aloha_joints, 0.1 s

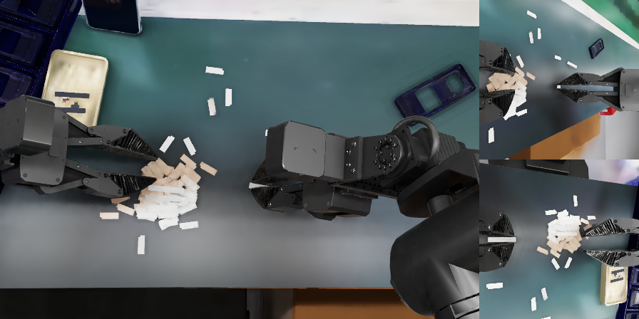R joints 21 -50 2 -108 9 7 67, 276 -275 35, 4 53 -85, 100 -8 0, 5. L joints -30 29 -71 -98 17 24 -30, 293 -140 49, -3 -81 -58, -100 4 0, 21. Camera 156 -209 850, 18 -5 -98, 1 -100 5
[-0.521, 0.512, -1.233, -1.717, 0.291, 0.410, -0.522, 0.22, 0.371, -0.876, 0.039, -1.884, 0.153, 0.130, 1.165, 0.06]

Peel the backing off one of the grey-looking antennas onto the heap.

[-0.508, 0.494, -1.238, -1.682, 0.287, 0.375, -0.517, 0.23, 0.365, -0.870, 0.039, -1.853, 0.129, 0.083, 1.172, 0.00]
